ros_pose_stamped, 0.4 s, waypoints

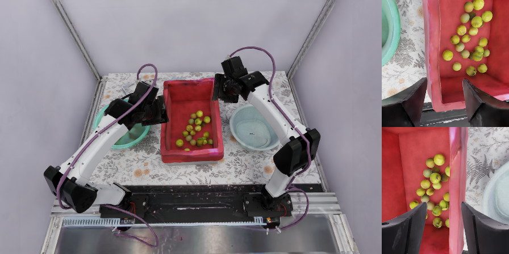R 383 -105 256, 58 20 -79, 1 -97 -25, 51. L 280 140 258, 59 -20 -78, 1 -97 25, 51. Camera -167 17 956, 50 0 -86, -1 -100 -1
right_pose: {position: {x: 0.3835, y: -0.1053, z: 0.2555}, orientation: {x: -0.944, y: 0.035, z: -0.305, w: 0.119}}
right_gripper: {position: 0.0514}
left_pose: {position: {x: 0.2797, y: 0.1400, z: 0.2579}, orientation: {x: 0.943, y: 0.043, z: 0.307, w: 0.118}}
left_gripper: {position: 0.0513}

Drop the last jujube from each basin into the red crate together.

right_pose: {position: {x: 0.3849, y: -0.1053, z: 0.2548}, orientation: {x: -0.944, y: 0.034, z: -0.306, w: 0.115}}
right_gripper: {position: 0.0516}
left_pose: {position: {x: 0.2793, y: 0.1400, z: 0.2570}, orientation: {x: 0.945, y: 0.041, z: 0.303, w: 0.115}}
left_gripper: {position: 0.0519}
